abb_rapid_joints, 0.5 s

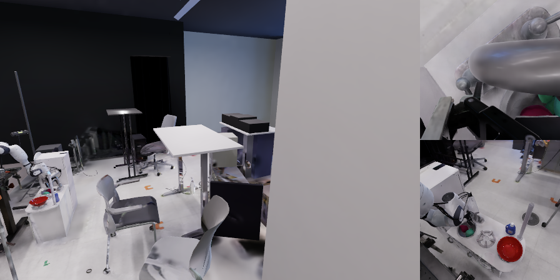R joints 17 91 -1 -69 -17 176 -114, 656 208 45, 29 5 -95, -52 -83 -20, 87. Camera 1701 -2615 1276, 31 91 -26, 95 -32 0
MoveAbsJ [16.9,90.6,-1.5,-68.6,-16.6,175.8,-113.7], vmax, fine, tool0;
g_MoveTo 87.1;

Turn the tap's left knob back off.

MoveAbsJ [17.6,91.3,0.0,-68.4,-14.7,176.0,-111.0], vmax, fine, tool0;
g_MoveTo 87.6;
